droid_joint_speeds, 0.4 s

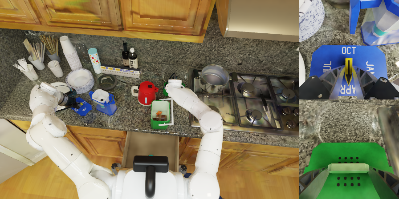R joints 4 -70 -21 -55 135 29 -45, 723 -166 37, 62 -12 -78, -9 -99 8, 64. L joints -45 -48 99 -58 -102 14 -57, 518 474 85, 35 -24 -91, -56 -83 0, 12. Camera -104 6 1113, 55 1 -83, 3 -100 1

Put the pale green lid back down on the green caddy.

[0.00, 0.00, 0.00, 0.00, 0.00, 0.00, 0.00, 0.71, -0.20, -0.10, 0.08, 0.11, 0.05, 0.14, -0.28, 1.00]
